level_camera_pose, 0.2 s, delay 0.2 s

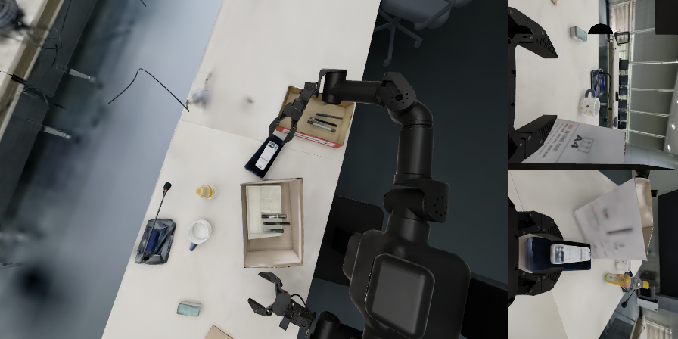R 111 958 258, -44 58 -69, -85 0 53, 59. L -12 973 -381, -88 29 37, 38 -2 92, 108. Camera 1056, 1 99 12, 100 -1 0
R528739314456558431415500553059 L497743155412529537538498592108

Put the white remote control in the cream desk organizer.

R524746309456558431416501554060
